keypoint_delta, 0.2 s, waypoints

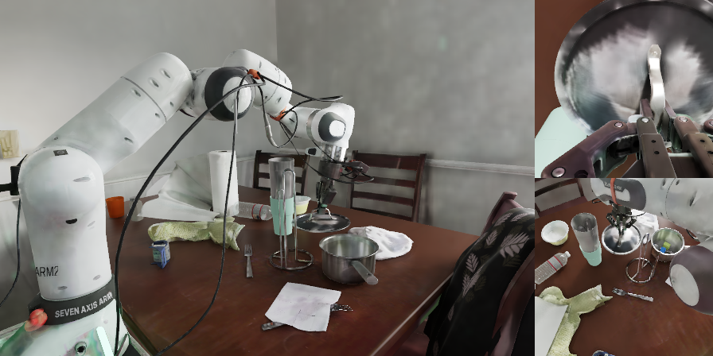R 165 330 1015, -21 98 -4, 15 -1 -99, 14. Camera 443, -1 21 98, 100 4 0

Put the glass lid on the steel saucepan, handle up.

R512464474500499491492500518
